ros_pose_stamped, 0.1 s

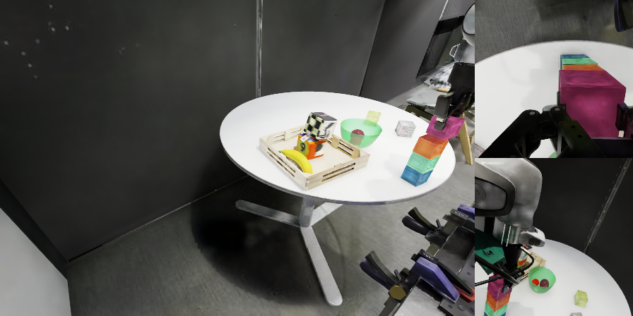R 347 -274 207, -4 1 -100, 24 97 0, 48. Camera 215 545 525, 67 -47 -57, -59 -81 -4
pose: {position: {x: 0.3472, y: -0.2744, z: 0.2073}, orientation: {x: -0.120, y: -0.993, z: -0.003, w: 0.021}}
gripper: {position: 0.0481}

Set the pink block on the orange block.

pose: {position: {x: 0.3520, y: -0.2660, z: 0.2061}, orientation: {x: -0.104, y: -0.995, z: 0.001, w: 0.004}}
gripper: {position: 0.0077}
